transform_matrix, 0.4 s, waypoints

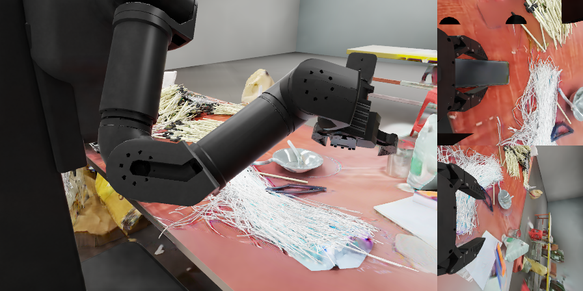R 372 -438 231, 74 34 -58, 41 -91 -3, 108. L 172 123 9, 37 -10 -93, -26 -97 0, 81. Camera -306 -758 528, 60 69 -39, 75 -66 0
right matrix: 0.540 0.405 0.737 0.372 0.217 -0.914 0.343 -0.438 0.813 -0.025 -0.582 0.231; gripper: 0.108
left matrix: 0.893 -0.261 0.366 0.172 -0.243 -0.965 -0.096 0.123 0.378 -0.003 -0.926 0.009; gripper: 0.081

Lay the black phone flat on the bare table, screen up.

left matrix: 0.894 -0.261 0.365 0.173 -0.241 -0.965 -0.100 0.122 0.379 0.002 -0.925 0.007; gripper: 0.040
